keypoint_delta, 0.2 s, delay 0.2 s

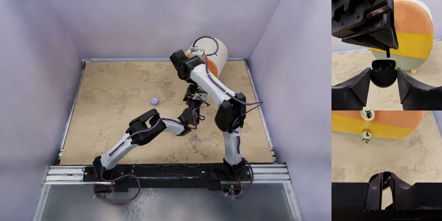R 166 751 605, 49 65 58, 86 -26 -43, 15. L 149 793 571, 9 -21 97, 99 10 -7, 49. Camera 950, 0 87 49, 100 0 0

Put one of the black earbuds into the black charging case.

R493520490518492493491500506 L499500501456496504542504497
